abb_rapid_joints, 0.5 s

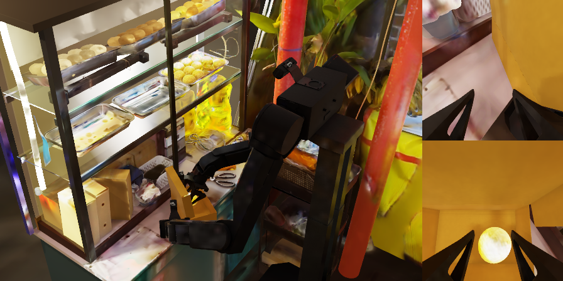R joints -27 -3 41 -48 -8 24 37, 445 80 8, 28 46 -85, 85 -52 0, 67. L joints 8 -26 -19 58 6 -39 -3, 396 224 -13, 53 -56 -64, -73 -69 1, 69. Camera -543 1277 1355, 49 -67 -56, -81 -59 0
T_ROB_R: MoveAbsJ [-27.1,-3.3,41.3,-47.6,-7.8,23.8,37.1], vmax, fine, tool0;
T_ROB_R: g_MoveTo 67.1;
T_ROB_L: MoveAbsJ [8.2,-25.9,-19.1,58.2,5.8,-39.1,-2.6], vmax, fine, tool0;
T_ROB_L: g_MoveTo 69.2;

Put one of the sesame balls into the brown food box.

T_ROB_R: MoveAbsJ [-27.4,-3.0,43.4,-47.3,-9.4,22.5,37.6], vmax, fine, tool0;
T_ROB_R: g_MoveTo 68.1;
T_ROB_L: g_MoveTo 70.0;
